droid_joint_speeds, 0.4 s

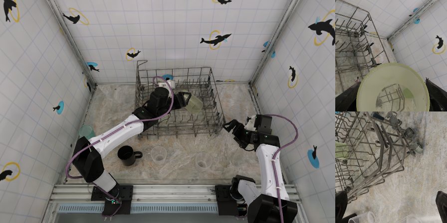R joints -14 55 46 -48 -31 31, 251 -282 183, 58 37 -72, -37 -67 -64, 95. L joints -45 91 78 -3 2 -45, 365 -50 327, 67 -68 -29, -36 -64 68, 64. Camera -171 15 971, 57 2 -82, 0 -100 -2

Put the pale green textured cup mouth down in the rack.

[-0.24, 0.25, 0.16, -0.02, 0.36, -0.37, 0.00, 0.04, 0.39, 0.44, -0.27, 0.02, 0.46, 0.38]
